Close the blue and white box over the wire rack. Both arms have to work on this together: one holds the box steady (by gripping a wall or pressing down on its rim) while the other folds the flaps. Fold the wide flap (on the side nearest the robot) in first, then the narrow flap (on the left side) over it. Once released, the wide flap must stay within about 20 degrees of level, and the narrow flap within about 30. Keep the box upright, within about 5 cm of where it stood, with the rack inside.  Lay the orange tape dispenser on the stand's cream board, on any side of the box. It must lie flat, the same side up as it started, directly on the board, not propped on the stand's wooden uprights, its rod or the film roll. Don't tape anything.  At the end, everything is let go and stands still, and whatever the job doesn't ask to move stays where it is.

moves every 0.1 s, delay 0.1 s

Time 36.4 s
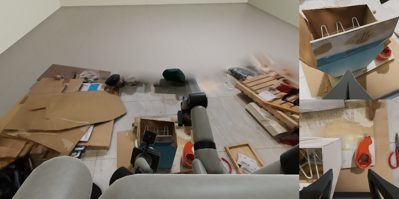C546 R545659360499596528600501499050e544605272 L503651323526564573594500466000e444601222

R481500498494500500500 L518500501e530510490
R484498500495500500500 L516500500
R488497500496500500500 L514501498
R491497500497500500500 L510503498e518503492
R493499498497500500500 L508500500e521503490
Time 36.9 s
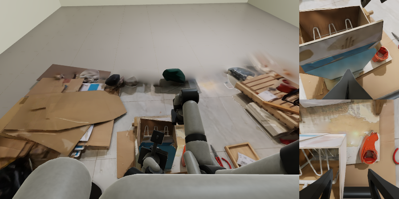C546 R538659361500598522600500499050e539602276 L509651325525563573594502466000e453605220

R492500498497500500500 L509500498
R491499498496499500500 L508500499
R492498499497500500500 L509500499
R495497499 L505499499e512501494
R497497499 L502497501e510502494
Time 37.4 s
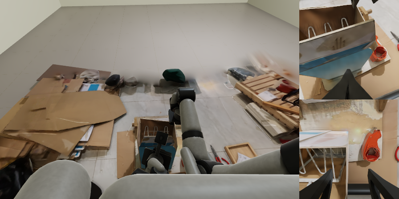C546 R535660361499598518600501500050e537600279 L513653324525564572594501466000e459606219

R500500498 L502499499
R500500498
R500500498
R500500498
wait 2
R499507503493501500500
R498513506487501500500
R497508510489501500500
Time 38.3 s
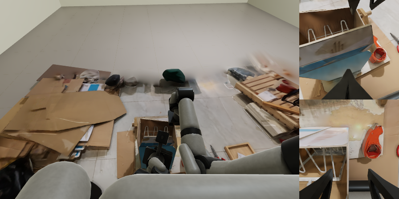C546 R535666358500600506600500497050e536596283 L513653324525564573594501467000e461607218

R495499514496500500500
R497501511499499500500
R500505504499499500500
R501505503498500500500
R502506502
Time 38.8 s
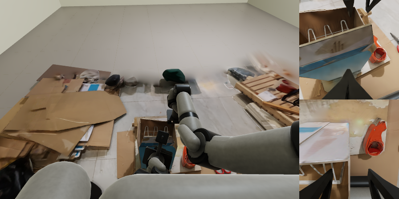C546 R534670361500600499600500497050e536587294 L513653324525564573594501467000e461607218

R500502506499500500500
R499501506
R500500504
R501498505501500500492
R501498502500500500492e501492505
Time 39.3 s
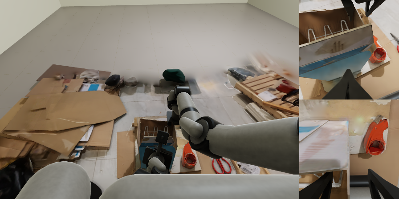C546 R534672362500600498600500497048e537582298 L513653324525564573594501467000e461607218

R502497503500500500485
R500497503501500500485
R498497503501500501485
R499497502500500501485
R498500498499500501486
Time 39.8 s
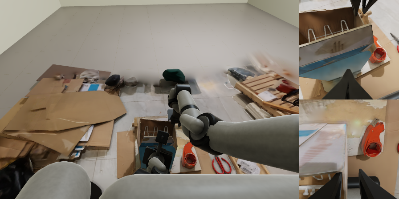C546 R535670364501600499600499497021e537581299 L513653324525564573594501467000e461607218

R500500499500500500489
R502498502501500500493
R502498501500500499495
R502498501
R501500498
